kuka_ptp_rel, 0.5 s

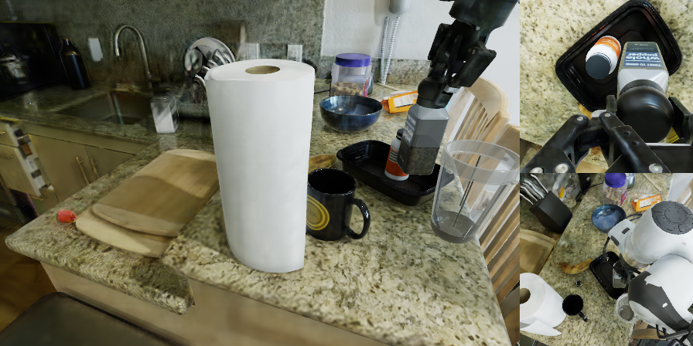R joints 7 -20 -5 -129 -1 121 -47, 499 16 212, 21 1 -98, -73 67 -15, 52. Camera 270 566 373, 68 -51 -53, -60 -80 -2

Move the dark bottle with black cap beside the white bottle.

PTP_REL {A1 0.03, A2 0.92, A3 -0.19, A4 -3.79, A5 0.02, A6 4.70, A7 -0.13}
GRIP(12.1)
